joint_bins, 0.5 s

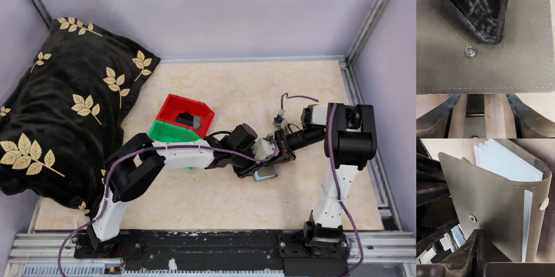R joints -5 119 66 -57 -57 -21, 262 -192 45, -12 86 -49, 1 -49 -87, 0. L joints -58 122 80 -9 12 14, 247 -139 25, 15 -63 -76, -97 -24 1, 30. Camera -161 -34 953, 49 4 -87, 0 -100 -4

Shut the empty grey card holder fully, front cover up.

117 140 141 110 133 107 0 128 127 127 127 128 128 91
